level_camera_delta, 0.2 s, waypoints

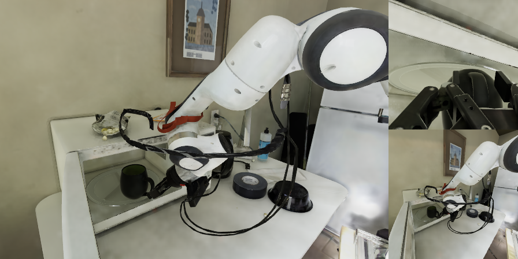R -126 443 648, -65 70 29, -39 2 -92, 50. Camera 534, 1 29 96, 100 -5 0

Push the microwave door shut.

R548463470498495500460
